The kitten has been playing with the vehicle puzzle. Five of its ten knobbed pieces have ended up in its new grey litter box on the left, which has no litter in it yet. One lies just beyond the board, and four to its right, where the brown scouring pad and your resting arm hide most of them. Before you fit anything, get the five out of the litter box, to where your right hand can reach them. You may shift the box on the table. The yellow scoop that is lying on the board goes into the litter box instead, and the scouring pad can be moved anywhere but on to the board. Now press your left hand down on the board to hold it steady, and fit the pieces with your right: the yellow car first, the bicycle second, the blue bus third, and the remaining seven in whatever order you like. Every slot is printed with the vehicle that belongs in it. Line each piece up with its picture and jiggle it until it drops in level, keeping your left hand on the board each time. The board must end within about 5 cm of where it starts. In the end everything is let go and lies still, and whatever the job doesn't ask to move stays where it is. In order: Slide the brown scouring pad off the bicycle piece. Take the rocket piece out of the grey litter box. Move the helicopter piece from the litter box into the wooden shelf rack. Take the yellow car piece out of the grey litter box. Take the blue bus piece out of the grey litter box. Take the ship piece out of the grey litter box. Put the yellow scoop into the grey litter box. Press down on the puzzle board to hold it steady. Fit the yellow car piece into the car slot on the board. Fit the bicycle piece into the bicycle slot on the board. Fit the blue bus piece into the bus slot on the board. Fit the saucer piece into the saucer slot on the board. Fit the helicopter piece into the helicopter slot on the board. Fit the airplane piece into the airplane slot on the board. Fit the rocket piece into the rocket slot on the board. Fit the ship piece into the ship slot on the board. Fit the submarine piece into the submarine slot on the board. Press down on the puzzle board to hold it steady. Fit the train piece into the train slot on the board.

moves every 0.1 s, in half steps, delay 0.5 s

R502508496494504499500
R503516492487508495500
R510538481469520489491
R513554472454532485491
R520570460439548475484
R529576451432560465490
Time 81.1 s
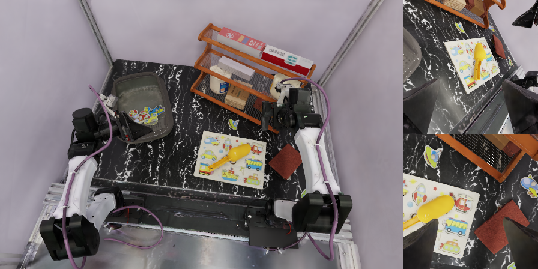C562 R569695365493578562600502509085 L451683356578521559556433450086

R536580442430568453484
R541582435430574445490
R545580433437574437484
R545574433442572430490
R540558441454560433489
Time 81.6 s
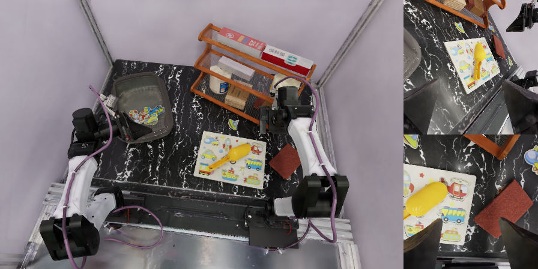C562 R570706361506591540600495497071 L451683356578521559556433450086

R535544452465548437495
R527518469481532452495
R522502481490522465500
R517492492497512476500
R514490496498506482500
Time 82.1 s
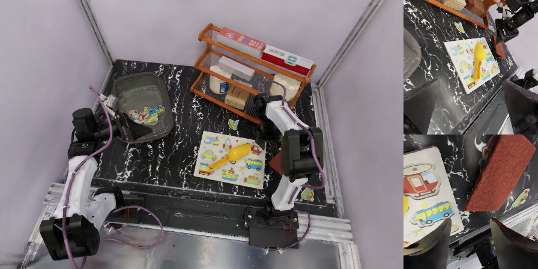C562 R574728351540591487586458472049 L451683356578521559556433450086

R512492497496502486500
R510492497497500488500
R510490497495500489500
R510488497497500490500
R510488497497498490500
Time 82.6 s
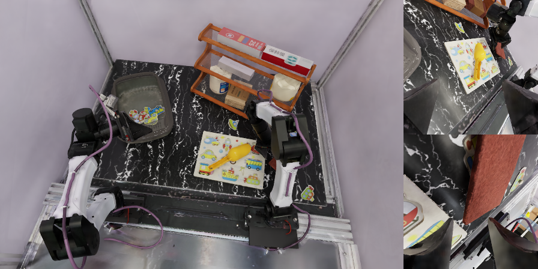C562 R577736347553579469570438464044 L451683356578521559556433450086

R508488497497498490500
R508488497497498490500
R508488497495498492500
R506490497495500494500
R504492498
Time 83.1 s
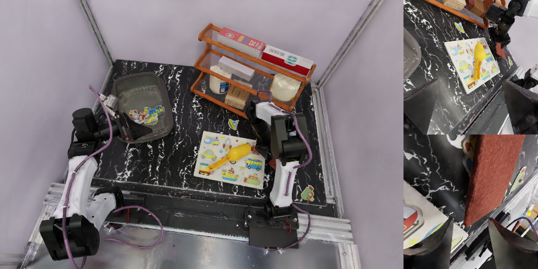C562 R577737347554578468569437463044 L451683356578521559556433450086

R502494498
R502496496
R500500498
hold
hold
